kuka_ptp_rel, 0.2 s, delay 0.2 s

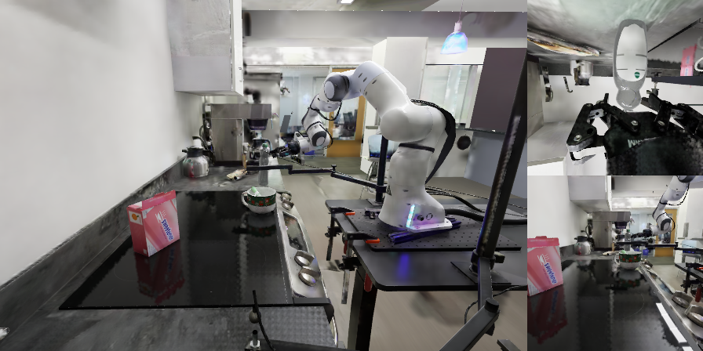R joints -61 51 -16 -88 96 97 -138, 435 -604 164, 96 16 -24, -17 99 -1, 88. Camera 490 814 433, -1 -96 -27, -100 1 0

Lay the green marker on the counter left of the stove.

PTP_REL {A1 4.70, A2 -9.82, A3 -2.96, A4 -6.87, A5 -6.91, A6 5.25, A7 4.50}
GRIP(88.6)
